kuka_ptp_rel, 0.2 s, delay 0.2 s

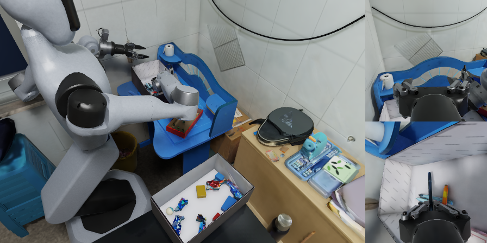R joints -171 -89 104 71 153 -10 16, 436 325 62, 10 73 -67, 9 -68 -73, 9. L joints 100 -63 -72 -135 -39 35 21, 417 331 302, 92 -24 -30, -25 -97 1, 90. Camera -18 -768 992, 35 59 -73, 86 -52 0

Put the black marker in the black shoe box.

R: PTP_REL {A1 0.01, A2 0.12, A3 0.00, A4 0.20, A5 -0.21, A6 0.26, A7 -0.09}
R: GRIP(23.2)
